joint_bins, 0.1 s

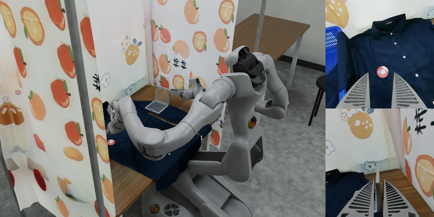R joints -107 -15 3 -133 28 -17 -9, 523 -242 106, 97 6 -23, 1 -98 -21, 22. L joints 57 79 14 -121 -101 58 25, 534 286 93, 54 -19 -82, -34 -94 0, 63. Camera -527 1276 1236, 49 -67 -56, -81 -59 0

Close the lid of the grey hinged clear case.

128 128 128 128 128 128 128 49 128 128 128 128 128 128 128 135
